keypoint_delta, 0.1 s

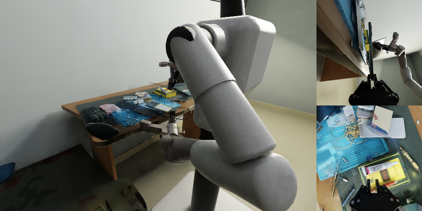R 82 320 1046, -36 93 -10, -28 0 96, 14. L 69 355 702, 6 -3 100, 8 -100 -3, 8. Camera 381, 0 40 92, 100 0 0

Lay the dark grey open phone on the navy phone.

R481477513518505498504501513 L475503483492508502494492501
